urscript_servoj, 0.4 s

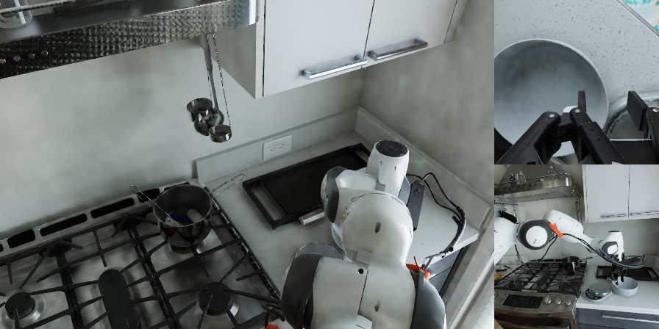R joints -25 47 1 -74 -1 130 -87, 713 -320 119, 11 -6 -99, -89 44 -13, 46. Camera -50 46 1035, 76 -3 -64, -4 -100 0
servoj([-0.4350, 0.8285, 0.0249, -1.2930, -0.0160, 2.2617, -1.5228])
rq_move(122)

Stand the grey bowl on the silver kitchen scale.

servoj([-0.4739, 0.8725, 0.0911, -1.3315, -0.0386, 2.3620, -1.7185])
